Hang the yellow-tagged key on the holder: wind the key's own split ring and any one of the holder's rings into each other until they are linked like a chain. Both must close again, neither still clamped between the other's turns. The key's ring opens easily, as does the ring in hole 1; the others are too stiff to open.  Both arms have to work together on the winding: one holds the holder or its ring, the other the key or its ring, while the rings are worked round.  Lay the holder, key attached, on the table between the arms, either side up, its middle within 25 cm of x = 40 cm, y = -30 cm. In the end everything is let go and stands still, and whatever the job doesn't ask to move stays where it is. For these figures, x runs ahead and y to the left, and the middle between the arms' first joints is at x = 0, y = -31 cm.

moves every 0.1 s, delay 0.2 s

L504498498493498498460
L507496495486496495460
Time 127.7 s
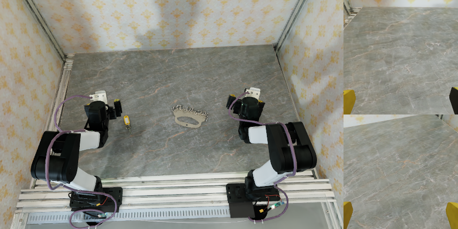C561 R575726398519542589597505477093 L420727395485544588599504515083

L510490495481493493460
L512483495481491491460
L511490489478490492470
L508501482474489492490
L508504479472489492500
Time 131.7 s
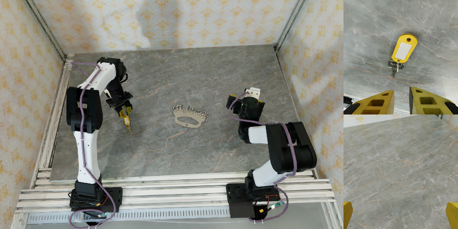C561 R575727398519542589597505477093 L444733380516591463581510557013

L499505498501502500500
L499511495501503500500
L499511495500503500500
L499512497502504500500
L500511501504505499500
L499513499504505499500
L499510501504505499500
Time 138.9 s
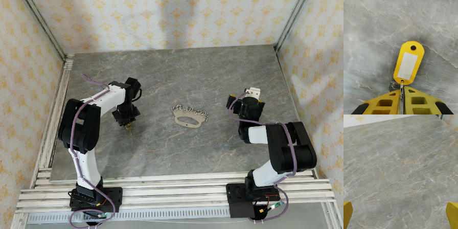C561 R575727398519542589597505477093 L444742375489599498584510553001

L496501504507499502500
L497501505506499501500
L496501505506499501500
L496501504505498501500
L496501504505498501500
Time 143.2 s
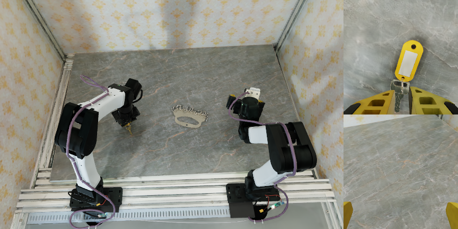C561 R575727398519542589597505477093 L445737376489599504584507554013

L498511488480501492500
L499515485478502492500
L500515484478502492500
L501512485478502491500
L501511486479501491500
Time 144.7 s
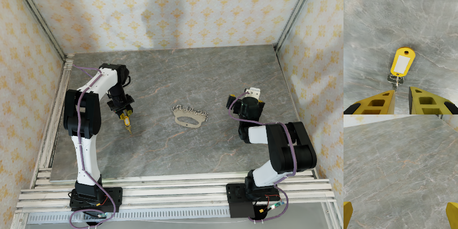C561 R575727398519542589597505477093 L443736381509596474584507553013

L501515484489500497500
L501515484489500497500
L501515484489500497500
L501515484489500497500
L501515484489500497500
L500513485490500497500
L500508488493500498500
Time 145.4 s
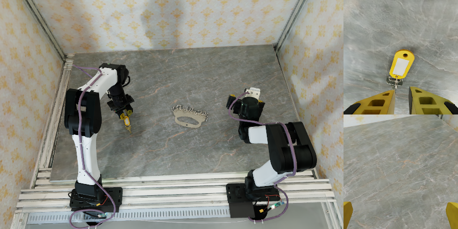C561 R575727398519542589597505477093 L443739380511594469584508553013

L500503492496500499500
L500501496
hold
hold
hold
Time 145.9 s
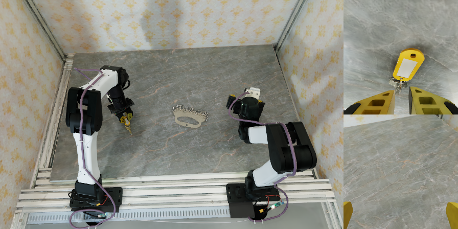C561 R575727398519542589597505477093 L443740377512593465585509553013

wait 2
L499502504505500503500
L498504508510500506500
L499503509514500507500
L501497514518500508500
L504489515519501506500
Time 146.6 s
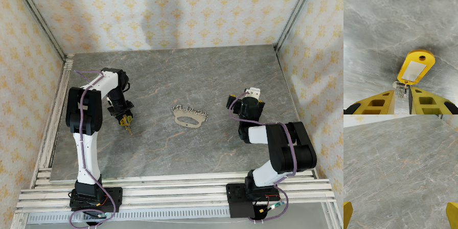C561 R575727398519542589597505477093 L442744374510592462584512553013

L505487515518501505500
L505488512515501504500
L504488511513500503500
L504488513512500502500
L504489514512500502500
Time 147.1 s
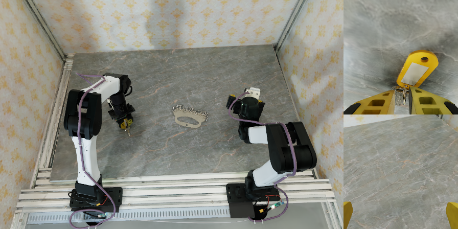C561 R575727398519542589597505477093 L442744372505595469585512552013

L504490515511500502500
L504490514511500502500
L504491514511500502500
L504491513511500501500
L504491513510500501500
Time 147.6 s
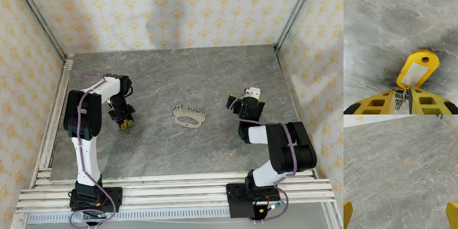C561 R575727398519542589597505477093 L442745372505595469585512552013

L504491514510500501500
L504491514510500502500
L504491514510500502500
L504491514510500502500
L503491512509500501500
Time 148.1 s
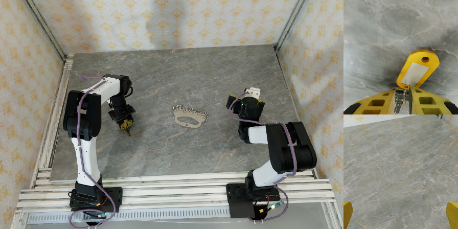C561 R575727398519542589597505477093 L443744373504596472585512552013

L501492509507499500500
L500495505504499500500
L500499502
hold
hold
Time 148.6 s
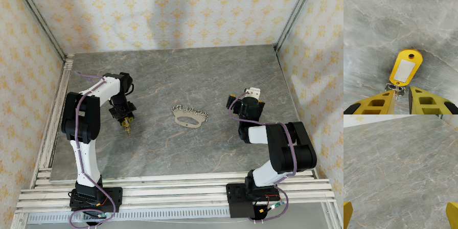C561 R575727398519542589597505477093 L443742376504598479584508553013

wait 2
L500501498
L500502498
L500502497
L500501498
L500501499
L500500499
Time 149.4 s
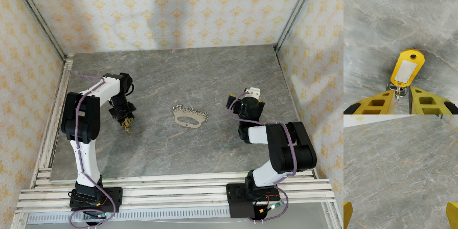C561 R575727398519542589597505477093 L443743375503598478584509553013

hold
L500500499
L500499499
L500499499
hold
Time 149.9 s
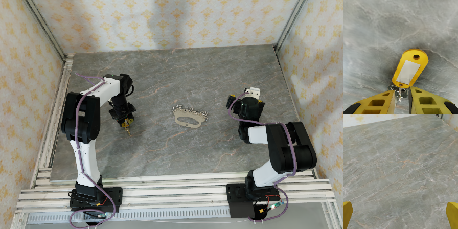C561 R575727398519542589597505477093 L443743374503597477584510553013

L500498500
L500497500
L501497500
L501496501
L501496502
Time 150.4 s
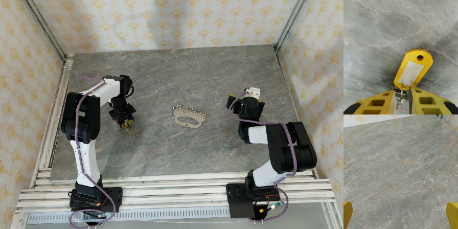C561 R575727398519542589597505477093 L443744374503597477584510553013

L501497501
L501498501
hold
hold
hold
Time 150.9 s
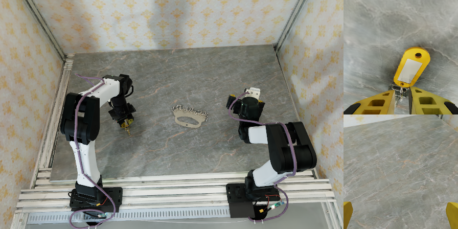C561 R575727398519542589597505477093 L443743374503598478584509553013

L500500500500500500495
L500500500500500500495
L500500500500500500495
L500500500500500500495
hold
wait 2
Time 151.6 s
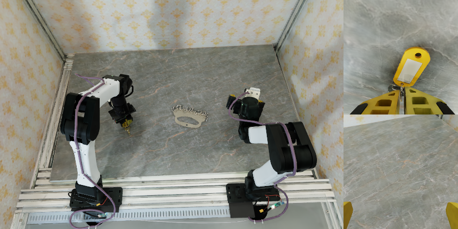C561 R575727398519542589597505477093 L443743374503598479584509553003

hold
L500500500500500500508
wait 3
L499500504504500503505
L498501508509500505500
L498500508512500507500
L498500507512499507500
L498500507512499507500
L497500507512499507500
L497499506512499508500
L497499507512499508500
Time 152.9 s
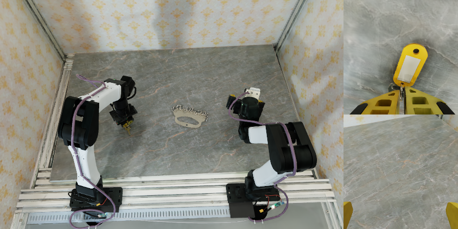C561 R575727398519542589597505477093 L443743374496600492584508553003

L497498507513499508500
L497499507513498508500
L496498508513498507500
L497498509513498507500
L497498509513498507500
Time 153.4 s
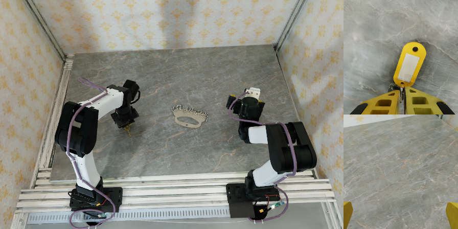C561 R575727398519542589597505477093 L443742374489599502584508553003

L497498509513499508500
L497498509514499508500
L497497509514499508500
L497498506512499506500
L498498504509499505500
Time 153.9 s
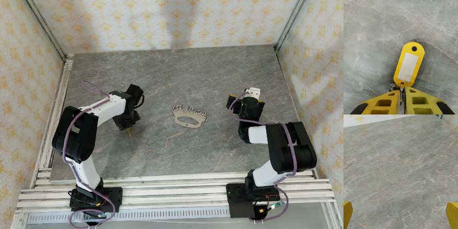C561 R575727398519542589597505477093 L443742373482597514584508553003

L498499503507499504500
L499499504506499503500
L498499505505499503500
L498499506504499502500
L498498506504499502500
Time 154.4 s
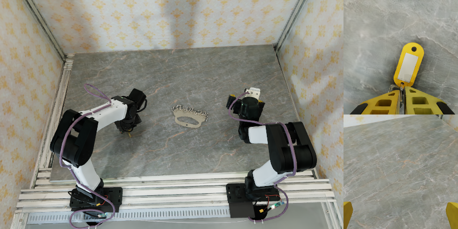C561 R575727398519542589597505477093 L444742372479596519585508553003

L498499506504499502500
L498499506504499502500
L498499505503499502500
L498499503
L499499502
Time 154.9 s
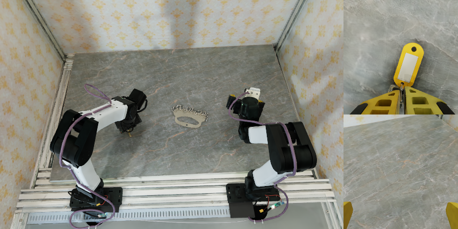C561 R575727398519542589597505477093 L443742373477595521584508553003

hold
hold
hold
hold
L501500500500500499515
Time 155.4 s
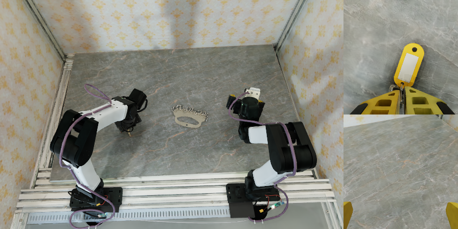C561 R575727398519542589597505477093 L443742374476595522584508554003

L501500500500500499515
L501500500500500499510
hold
hold
hold
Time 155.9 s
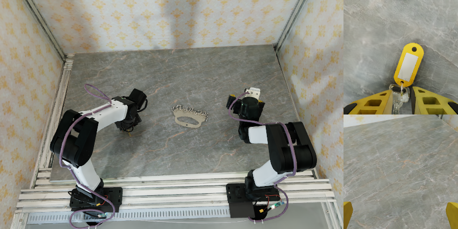C561 R575727398519542589597505477093 L443742374477595523584507554018

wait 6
L499498497499500500500
L498495496498500501500
L500493493496501500500
L502493490494503499500
L502494491491502496500
L502494495489502495500
L501494498487502494500
L498496499486502494500
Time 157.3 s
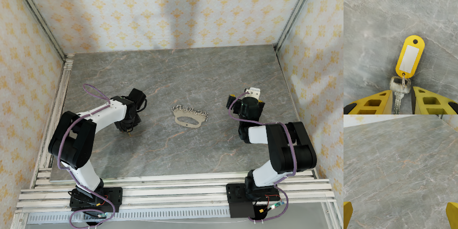C561 R575727398519542589597505477093 L445740372481596519585507553018

L496502496484502494500
L496507493482503495500
L497509492481503495500
L497508493481503494500
L497507493481503494500
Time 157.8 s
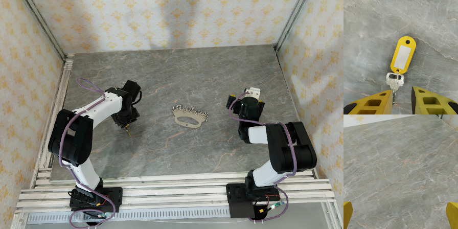C561 R575727398519542589597505477093 L445737374491599508585503553018

L497506492481503493500
L497507494484502495500
L497507496487502496500
L497508499490501498500
L496508501491501498500
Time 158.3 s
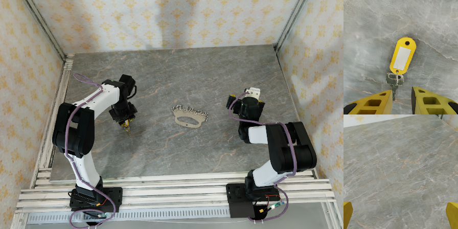C561 R575727398519542589597505477093 L444737375498600497585503552018

L496508500492501499500
L496510496492501500500
L496512492491501500500
L496512491491501500500
L496511492491501500500
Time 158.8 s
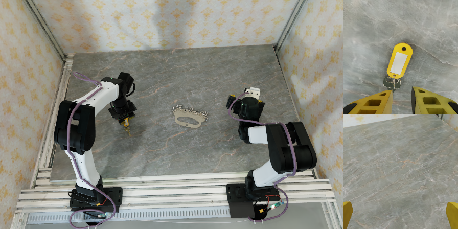C561 R575727398519542589597505477093 L444737377500600496585502553018

L495510492492501501500
L495510492492501501500
L495510492492502501500
L495510492492501501500
L496508494494501501500
L498503497496501500500
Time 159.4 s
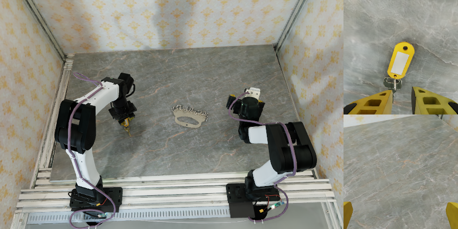C561 R575727398519542589597505477093 L443740375500600491585505552018

hold
hold
hold
hold
hold
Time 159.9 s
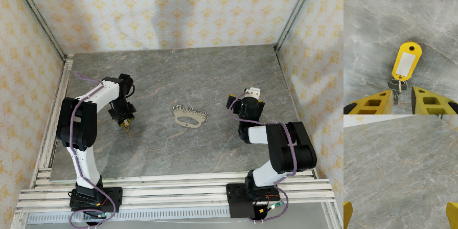C561 R575727398519542589597505477093 L443740375500599489586506551018

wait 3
L500502500500500500495
L499503499500500500495
L499505499
L499506499
L499507498
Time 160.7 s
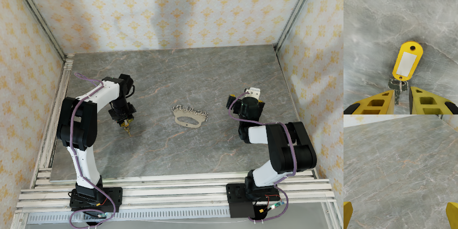C561 R575727398519542589597505477093 L443740375500599488586506551013

L500507498
L500508498
L500509498
L500509499
L500508499
L500507499
L500506499
L500506499
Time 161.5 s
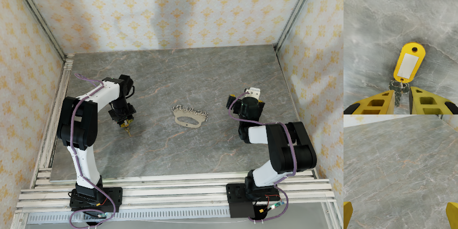C561 R575727398519542589597505477093 L443741374500599487586507551013

L500504500
L501502501
hold
hold
hold
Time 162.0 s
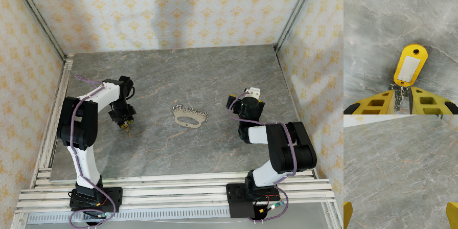C561 R575727398519542589597505477093 L443743374500599488586506551013

hold
hold
L500499499500500500495
L500499499500500500495
L500499500500500500495
L500499500500500500495
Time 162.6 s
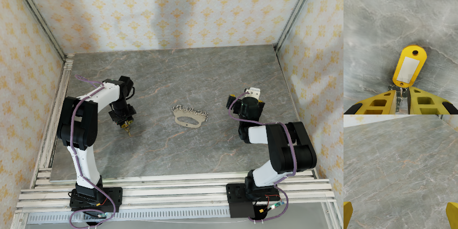C561 R575727398519542589597505477093 L443743374500599488586506551006

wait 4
L500499500501500500508
hold
hold
hold
R496492499494496503495 L500489500500500500505
R492483498487493506495 L500479500
R488476498485491508490 L503468491499501497500
R485475497484490509490 L507457484499502494500
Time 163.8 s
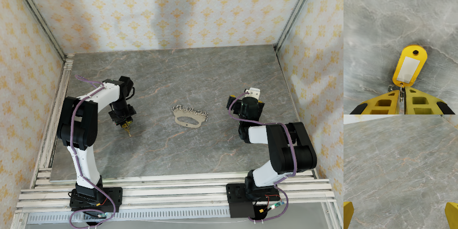C561 R575724398516547587598505479087 L442742373500599487586507551003

R484492490481490509490 L510453479499503491500
R482504485478490509490 L512452474497504490500
R480504484478490510490 L514456469495504489500
R479497486481491510490 L514459469494505489500
R478495487483491510490 L516459467494505488500
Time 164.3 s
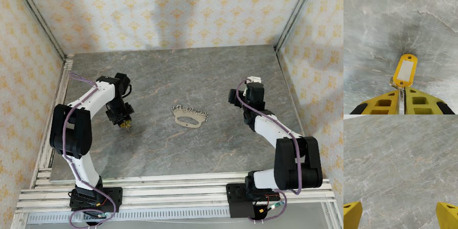C561 R570718398504562579599510488069 L445730367508599486587500549003

R476498486483491510490 L518459465494506487500
R476502485483491510490 L519460465494506487500
R475507485482491510490 L521461463493506487500
R473511486480491510490 L522462460493506486500
R473513486480491510490 L522464461493505486500
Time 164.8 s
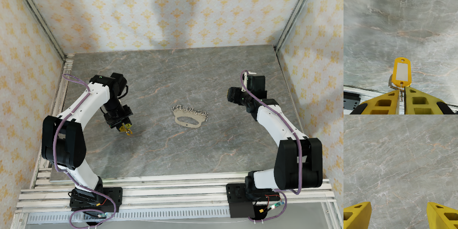C561 R563715396490574566598518496048 L450717355522595478589490545003

R473513486481490510490 L523466459492505486500
R474513485481490510490 L524469456491505486500
R474512485482490510490 L524473456490505486500
R473512485482490510490 L524477453489505486500
R473512485482489510490 L525479452488505485500
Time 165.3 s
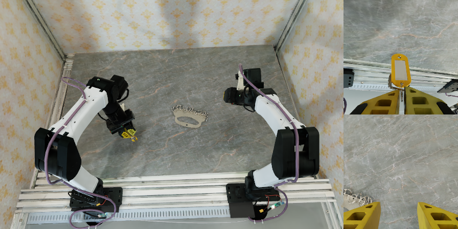C561 R556720394477584549596526500029 L459708343534589471589479540003

R475512485482489509490 L525481454488505486500
R475513485482489509491 L527484454488504485500
R476512484482489509495 L527487456488503486500
R476511484483489509500 L526489459489502487500
R481508484486491508500 L522489473492500489500
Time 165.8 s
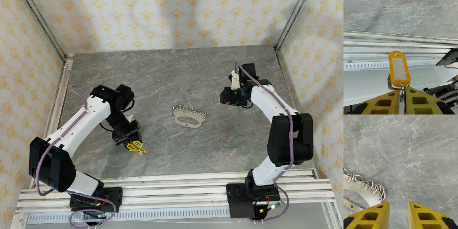C561 R549724392466589531594535503015 L467705326544579457589470535003

R480509483484490508500 L516490486495498491500
R479510483483489509500 L511491495497497494500
R478511484483489509500 L507492497498498495500
R482508483486491508500 L506492497499498496500
R483505482487492507500 L505493496499499497500
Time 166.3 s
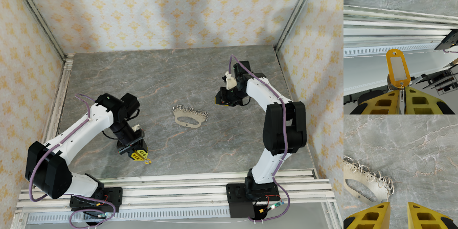C561 R544728392458589517591541506015 L471704322548574453587467536003

R484503484488493507500 L505493497499499497500
R484504485488493507500 L504494497
R485506484487493507500 L503496498
R486506484486493507500 L502497499
R486505484487493507500 L501498499
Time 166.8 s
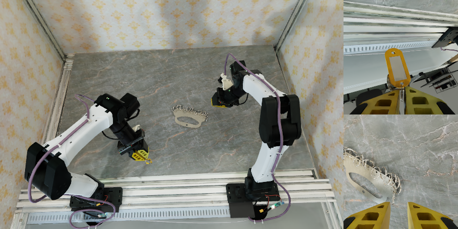C561 R541731390453588506588546508015 L472702321550573453586465537003

R487503484488494506500
R489500483490495505500
R491498485492496504500
R492498486492497504500
R493498487493498504500
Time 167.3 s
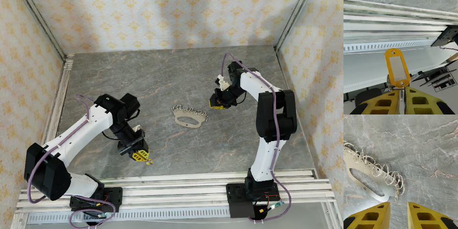C561 R539732389451587501587548508015 L472702321551572453586465538003

R492498487493498504500
R494499488493498503500
R496500490494498502500
R498500493496499501500
R500500495
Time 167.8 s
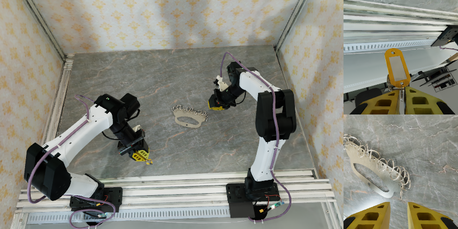C561 R537732387449586495585552507015 L472702321551572453586465538003

R500500498
hold
hold
hold
R499506495501502499500
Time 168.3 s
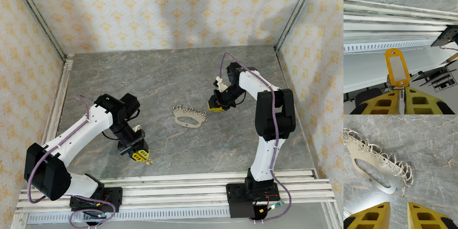C561 R537732386448585493585552507015 L472702321551572453586465538003

R497512490501504499500
R498512490501504499500
R498508493503505499500
R498501501506506499500
R498500500507506499500
R498499501506506499500
R499499504506505499500
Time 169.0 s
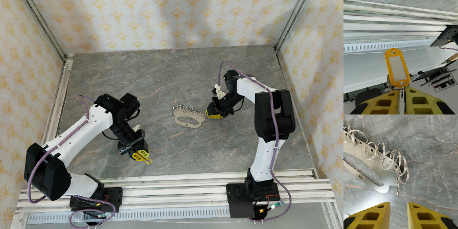C561 R536739380449585490586552502015 L472702321551572453586464537003

R498500507506504499500
R499499507506504499500
R499501505505503499500
R499502504505503499500
R499502504504503499500
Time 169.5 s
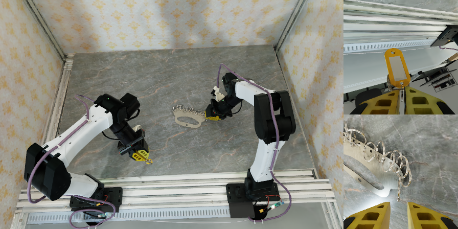C561 R534740379448585493586552502015 L472702321551572453586464537003

R500500504504503498500
R501499505504503498500
R502499504504503498500
R503499504504503498500
R503499504503503498500
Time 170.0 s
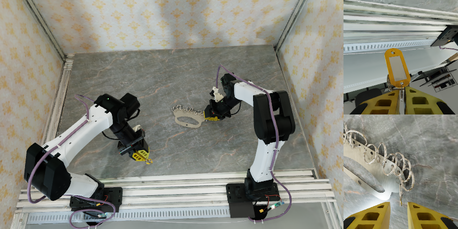C561 R533741380448585494585552502015 L472702321551572453586464537003

R503498503503502498500
R503496504503501499500
R502496503503501499500
R502498502
hold
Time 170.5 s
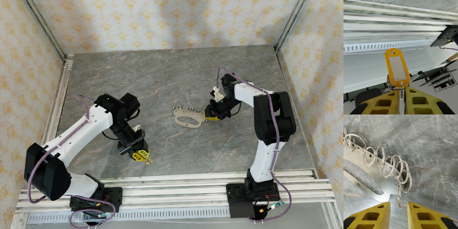C561 R534740381449586497586551502015 L472702321551572453586464537003

hold
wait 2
R500502498
R500503498
R499504498
R498504500
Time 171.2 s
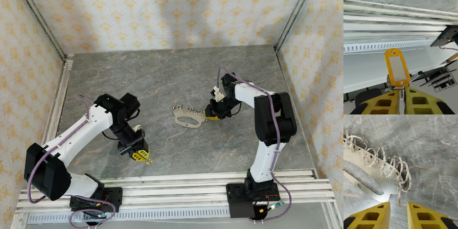C561 R534741380450586497586550501015 L472702321551572453586464537003

R496505500
R495506501
R496505500
R497505500
R498504500
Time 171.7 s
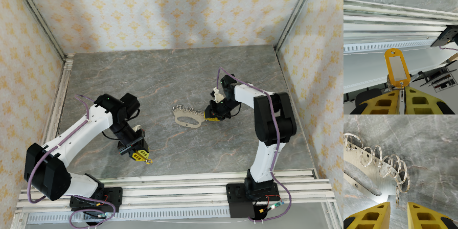C561 R533742380449586498586551501015 L472702321551572453586464537003

R498504499
R498504499
R498504499
R498504499
R499504499
R500504499
R500504499
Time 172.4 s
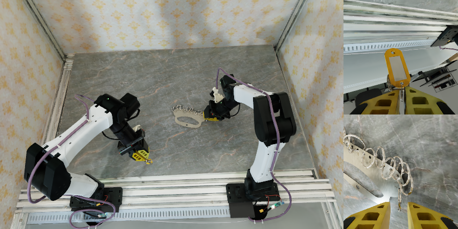C561 R533742380449586498586551502015 L472702321551573453586464537003

R500504499
R500504499
R500503499
hold
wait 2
R500500500500500500495
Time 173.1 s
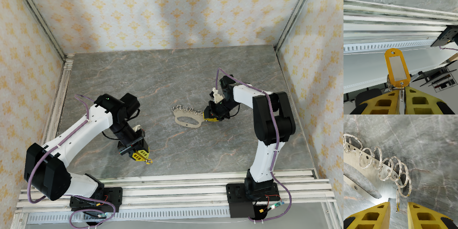C561 R533743380450586497586551501014 L472702321551573453586464537003

R500500500500500500495
R500500500500500500495
R500500500500500500495
R500500500500500500495
hold
hold
